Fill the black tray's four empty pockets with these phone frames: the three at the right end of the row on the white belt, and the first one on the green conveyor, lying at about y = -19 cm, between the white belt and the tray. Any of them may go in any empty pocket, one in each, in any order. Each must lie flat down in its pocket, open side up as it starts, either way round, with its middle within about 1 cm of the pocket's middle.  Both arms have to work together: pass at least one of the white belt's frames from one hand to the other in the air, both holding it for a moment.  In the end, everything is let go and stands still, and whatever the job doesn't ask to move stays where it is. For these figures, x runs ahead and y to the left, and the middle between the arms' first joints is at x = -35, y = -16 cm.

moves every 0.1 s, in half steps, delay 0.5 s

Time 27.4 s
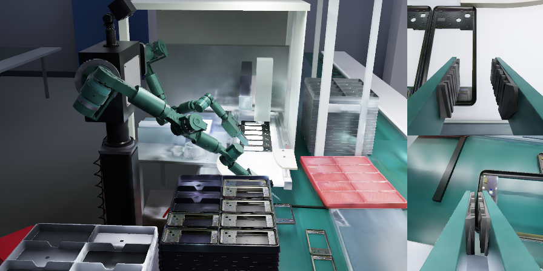C520 R580729668575565506508499400004e479633634 L555703772564576494490500401030e457676816

R504488500 L506514500
R508478501 L510530501
R516464505 L508528501
R517460507 L506522500
R521452508502502500497 L504518500
R523448508 L504514500
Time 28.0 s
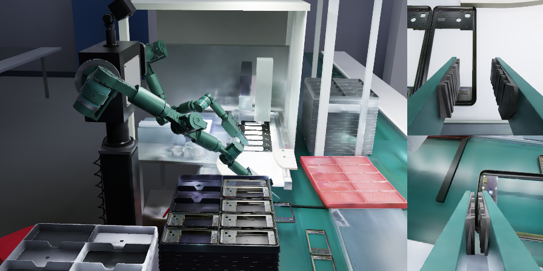C520 R580729667575566505508499400004e479631635 L556704772564576494490500401030e457676816

R523450508 L502510500
R521456508 L500508500
R514476505 L500506500
R504494500 L502504500
L502502500
